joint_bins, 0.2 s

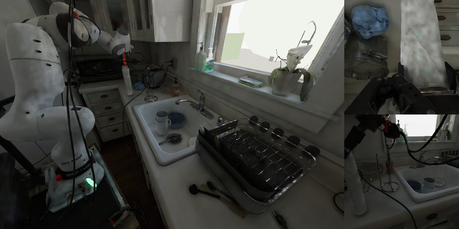R joints 57 23 -16 -89 44 141 -58, 551 587 270, 17 63 -75, -96 27 0, 56. Camera 64 -526 501, 58 61 -54, 72 -69 0

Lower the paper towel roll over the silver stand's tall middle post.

127 128 129 128 127 128 128 163
